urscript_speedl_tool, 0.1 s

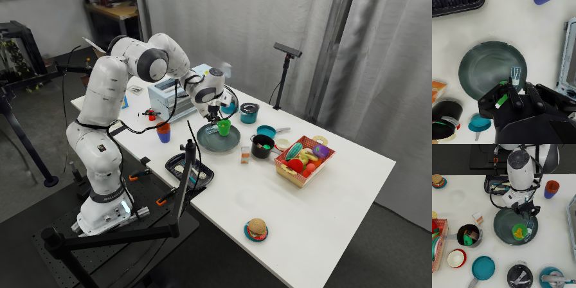R -26 868 1167, -8 97 21, -49 -22 84, 28. Camera 977, 0 66 75, 100 0 0

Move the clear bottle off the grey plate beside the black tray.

speedl(in_tool([0.004, 0.000, -0.003, 0.00, 0.00, 0.00]), a=5)
rq_move(174)
